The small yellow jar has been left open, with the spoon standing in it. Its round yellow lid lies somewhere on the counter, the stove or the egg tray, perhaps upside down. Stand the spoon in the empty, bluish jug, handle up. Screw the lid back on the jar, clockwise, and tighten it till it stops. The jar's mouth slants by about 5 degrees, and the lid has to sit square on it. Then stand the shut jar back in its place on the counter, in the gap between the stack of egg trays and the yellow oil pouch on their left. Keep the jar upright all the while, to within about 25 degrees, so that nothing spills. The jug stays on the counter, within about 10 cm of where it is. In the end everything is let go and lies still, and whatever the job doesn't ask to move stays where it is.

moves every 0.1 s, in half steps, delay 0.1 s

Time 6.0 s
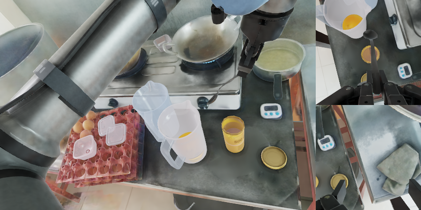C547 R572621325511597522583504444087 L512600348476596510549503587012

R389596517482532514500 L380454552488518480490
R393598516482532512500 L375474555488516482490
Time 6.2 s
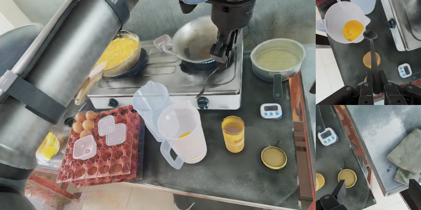C547 R561630326508598516576504436087 L502595352482598508554503584012

R397602515482530512500 L373484555490516484490
R407608513484526510500 L373492555491514486490
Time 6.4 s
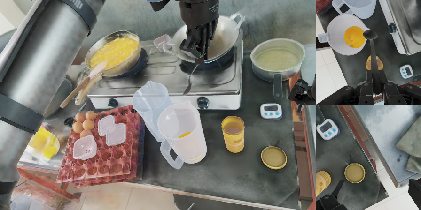C547 R552639328506599509569503428087 L491593357488599505559503581012

R415612514486522509500 L370494554490516484490
R433618510491516506500 L373494555490516484490
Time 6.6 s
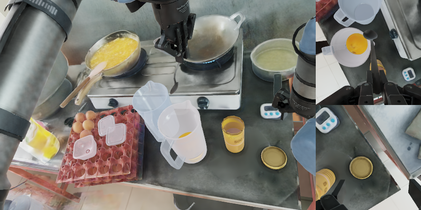C547 R543649329503600504563501423087 L479592362493600502563503578012

R445624509493512506500 L371494556488516484490
R466626505496506503500 L384496549491512486490
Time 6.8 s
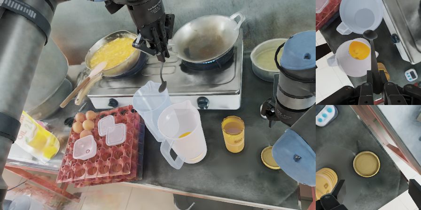C547 R537659330501600501559500419087 L467592367499600499567502574012

R478624504 L395494546491512488490
R490602502 L421496535494508491490
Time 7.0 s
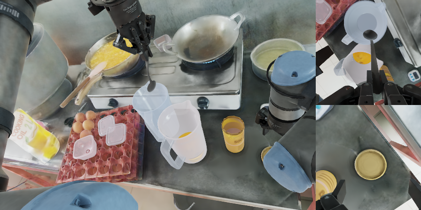C547 R534671331500600500558500418087 L457591371503600496570501572012

R490582502 L439496529494508493490
R494542501 L470498512
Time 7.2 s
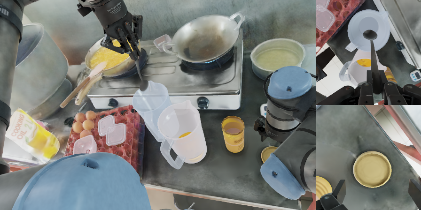C547 R533680331500600500558500418087 L450591375505600493572501570012

R498518500 L487498507
R500500500
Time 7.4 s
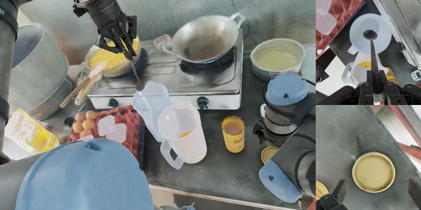C547 R533683331500600500558500418087 L447591376507599492573500569012

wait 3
R498518502 L500520500
R496534503 L500542500
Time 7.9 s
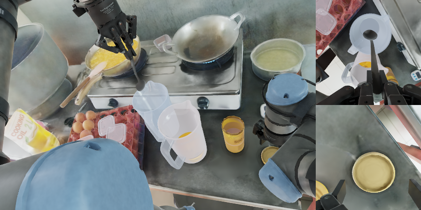C547 R533684331500600500558500418087 L447591376507599492573500569012

R496548503 L500580500
R498546502 L502598502
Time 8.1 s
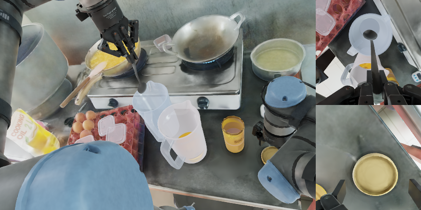C547 R532687331500600500558500418087 L447596376507599492573500569012

R500546500 L502622502
R500544500 L502628502
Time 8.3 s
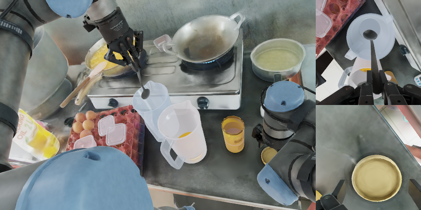C547 R532691332500600500558500418087 L447605376507599492573500569012

R502528498500500500473 L502634500
R500514500500500500473 L502634500
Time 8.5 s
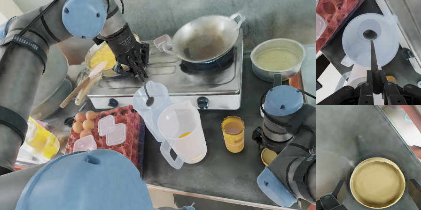C547 R532695332500600500558500418087 L447617376507599492573500569012

R500502500500500500473 L502626500
R500502500500500500486 L502620500
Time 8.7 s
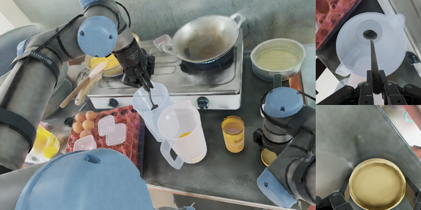C547 R532695332500600500558500418075 L447629376507599493573500569012

R500502500500500500486 L502592500
R500502500500500500486 L502572500
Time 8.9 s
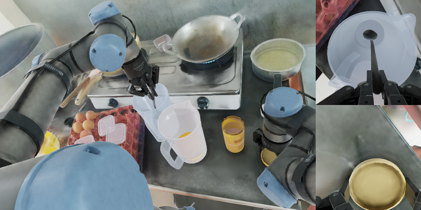C547 R532695332500600500558500418075 L447639376507599493573500569012

L500552502
L500548500
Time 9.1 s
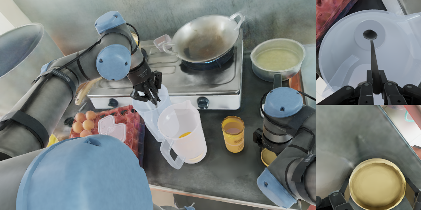C547 R532695332500600500558500418075 L448645376507599493573500569012

L500530500500500500524
L500512498500500500524
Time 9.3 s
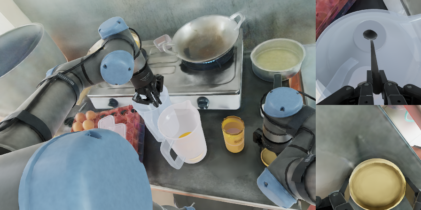C547 R532695332500600500558500418075 L448649376507599493573500569012

L500502500500500500524
L500502500500500500514
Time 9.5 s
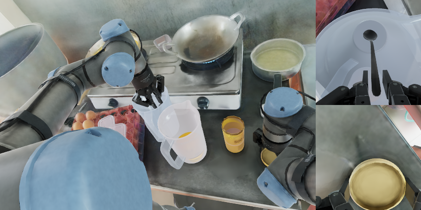C547 R532695332500600500558500418075 L448650376507599493573500569028

hold
hold
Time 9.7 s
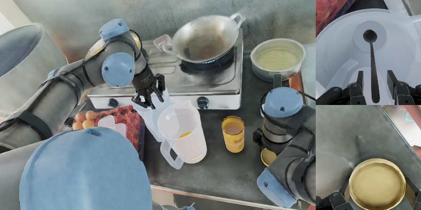C547 R532695332500600500558500418075 L448650376507599493573500569036

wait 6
R502474498 L500476500
R502448498 L500450500
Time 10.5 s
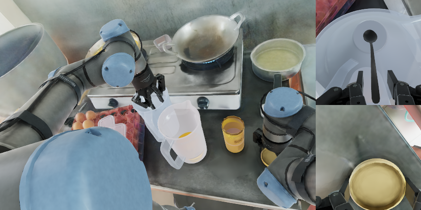C547 R532695332500600500558500418075 L448650376507599492573500569036

R498406502507500505490 L500414500
R495388507513500512490 L500396500
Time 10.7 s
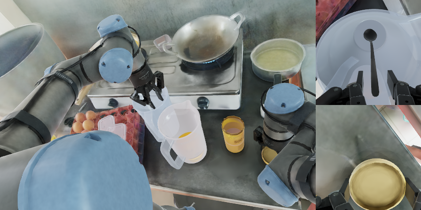C547 R533690331500600500558500418075 L448645376507599492573500569036

R491378516532498526490 L523388495492500489506
R490386520542496536490 L549390490482500481506
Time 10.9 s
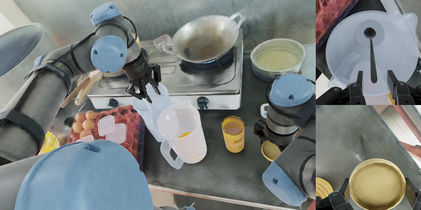C547 R532680332496600505558507419075 L448635376507599492573500569037

R488392523554496542490 L585414484467500468516
R488394523552496542490 L600436481460500463510
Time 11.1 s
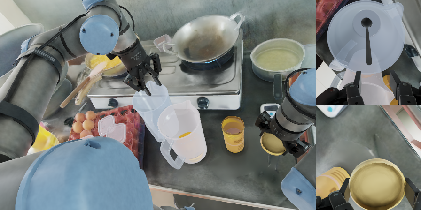C547 R531669334483597520557526422075 L453626375514598485573500569043

R486396523552496542490 L612452479455500458519
R486398523552496542490 L612452477456500456510
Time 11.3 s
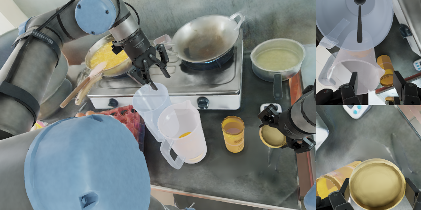C547 R530660336471589535553546428075 L463621373526592472573500569053

R482404522552496542490 L612452477456500456520
R480406523552498542490 L612452477456500456511
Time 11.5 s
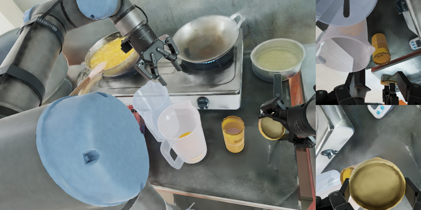C547 R528651339459577548546563438075 L473616371538583460573500569063

R477412525552496542490 L612454477455500458519
R475416526552496542490 L611456475455500458509
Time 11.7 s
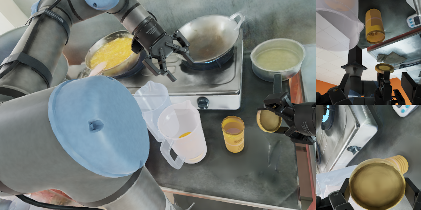C547 R526642341449562559537578450075 L483612369549571449573500569073

R471424527552496542490 L607472463457500460514
R466426525552498542490 L603486454459500460505
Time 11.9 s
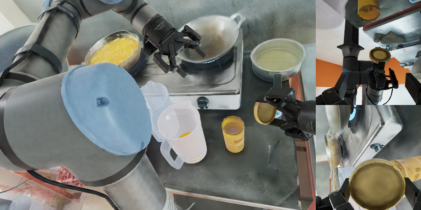C547 R524634343441544568526590465075 L493609366557556440572500569082

R463430526552498542490 L579506449467500468505
R461432527551496540490 L557516451474500475500
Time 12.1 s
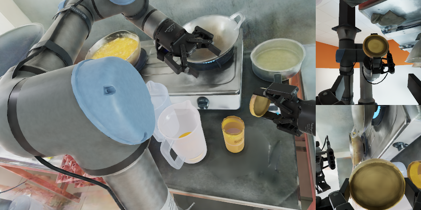C547 R521628346436524573513597480075 L502608362563540434572500569088

R461436529549496541490 L526514470487500488500
R463438526549496539490 L512506487495500495500
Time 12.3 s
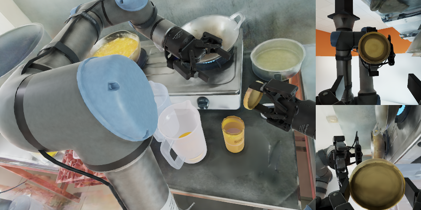C547 R517621348433503574501600497075 L506609358566531431572500569088

R470450521539498533490
R477460517532498526490
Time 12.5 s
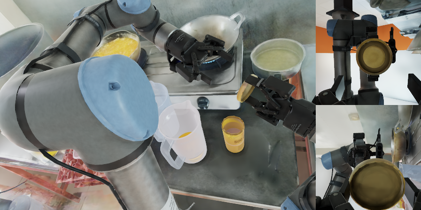C547 R514616350433484573488599511075 L507610357566529431572500569088

R488480509515498513490
R493492506507498505490
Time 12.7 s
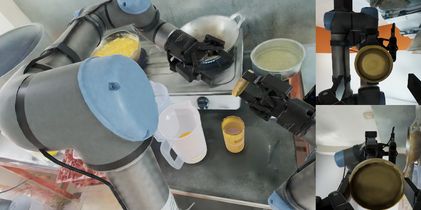C547 R512613352434473570481596520075 L507610357566529431572500569088

R500500500
hold
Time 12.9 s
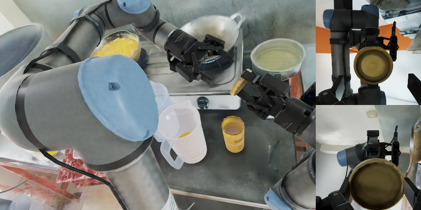C547 R512612352434471570480596521075 L507610357566529431572500569088

hold
hold
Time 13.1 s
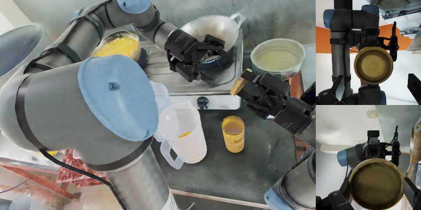C547 R512612352434471569480596521075 L507610357566529431572500569088

hold
L507504492507504492500
L512506487515508483500
L522510477524512470500
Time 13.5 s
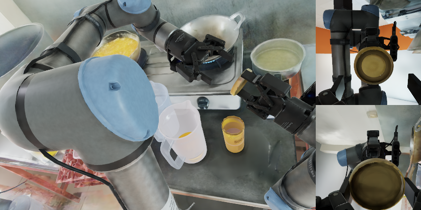C547 R512612352434471569480596521075 L508610357566529430573497568088

L527510472531512465500
L530510467530512467500
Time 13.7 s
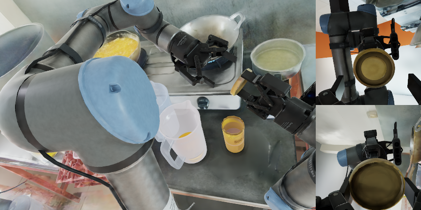C547 R512612352434471569480596521075 L510611355566529430575485564088

L530510467527510472500
L530512467515506485500
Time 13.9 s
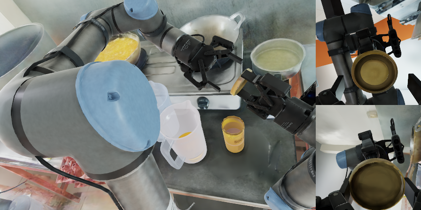C547 R512612352434471569480596521075 L512612352566528431575471559088

L530512467507502492500
L518508480502500500473
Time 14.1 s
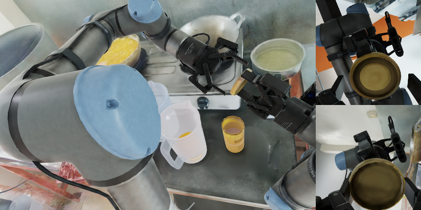C547 R512612352434471569480596521075 L515613349566528431574464557088

L508502490500500500472
L500500498500500500474
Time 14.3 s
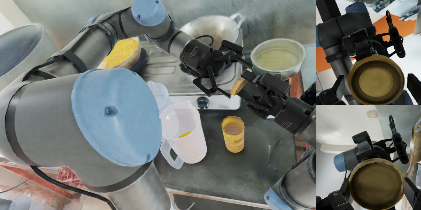C547 R512612352434471569480596521075 L517614347566529431574464556081

L500498498500500500485
L500498498500500500485
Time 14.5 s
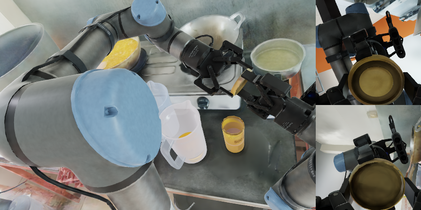C547 R512612352434471569480596521075 L517614347566529431574464556076

L500500498500500500485
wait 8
R500500500500500500514
R500500500500500500514
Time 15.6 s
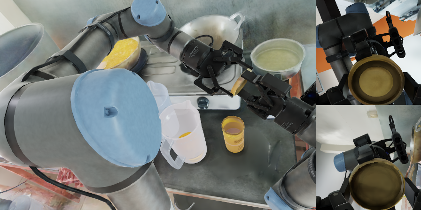C547 R512612352434471569480596521075 L517614347566529431574464556076

R500500500500500500514
R500500500500500500507
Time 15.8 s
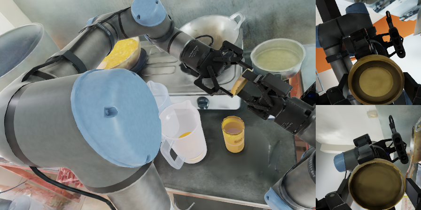C547 R512612352434471569480596521084 L517614347566529431574464556076

hold
hold
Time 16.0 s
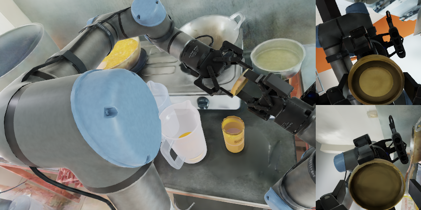C547 R512612352434471569480596521088 L517614347566529431574464556076

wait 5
R517508482
R533514462
R546540445508500482500
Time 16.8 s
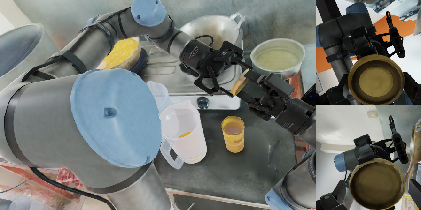C547 R513612350434471569480596522088 L517614347566529431574464556076

R544562446517498462500
R526580460528496439500 L498506500504496507490
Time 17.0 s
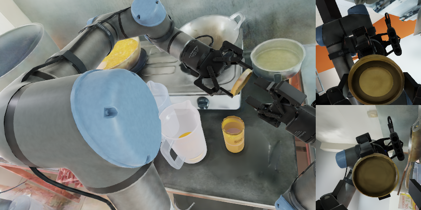C547 R517616345432473568486596524088 L517614347566529431574464556076

R511582473532494428500 L498514500508490517490
R499584486535494423500 L495526503513482534490
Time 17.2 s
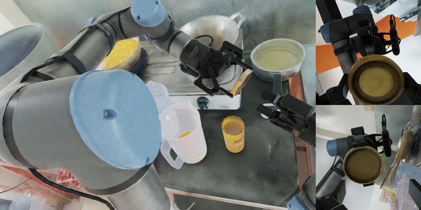C547 R520623342427481565504594533088 L516615347566531432575465557076

R501584485535494421500 L491534504518476545490
R501582485535494423500 L487544505522470557490
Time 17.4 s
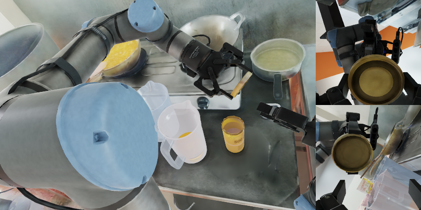C547 R520631341422492562526586543088 L516617347566541437575471560076

R503582483537494421500 L486548503525466560490
R503582485537494423500 L487550505525464562490
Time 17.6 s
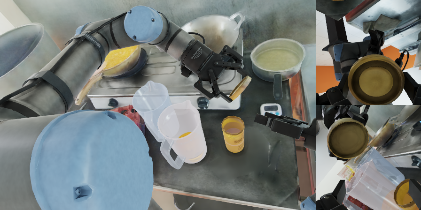C547 R520638339421505561545572553088 L515621347563557447573480565076

R501580484537492421500 L485548505527464562490
R501580485535492423500 L485548505526466564490
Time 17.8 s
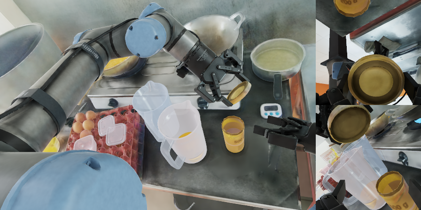C547 R520646338422517561559552561088 L513626348555573459569488572076

R501582485535494421500 L483548506526466564490
R492586500530496437500 L485548505526466564490
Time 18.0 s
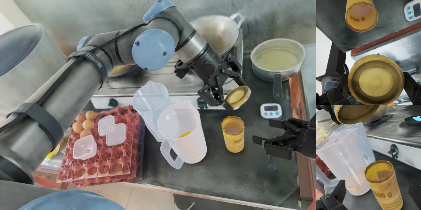C547 R520653337427529561568529567088 L512630348543586471562495578076

R478590511524496448500 L483548506527466562490
R471578527513496475500 L484544503524468558490
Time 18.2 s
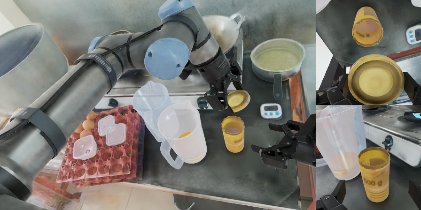C547 R520661337433538564571509570088 L510634349527595483554500584076

R467564529506498489500 L484542503522470555490
R480534521 L490532502517476541490
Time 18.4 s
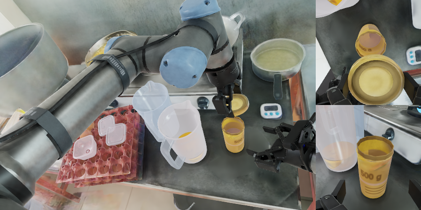C547 R517668339435541565571500571088 L509638349510599492545503589076

R491516506 L493522506513482532490
L497510505507492515490
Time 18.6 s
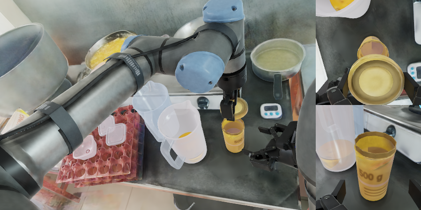C547 R515671341435540565571500571088 L508641349497600497538503593076

L500504502501496506490
hold
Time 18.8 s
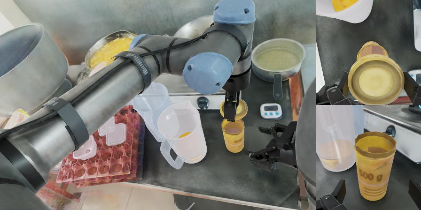C547 R515670341435540565571500571088 L508642349492600499535503593076

hold
hold
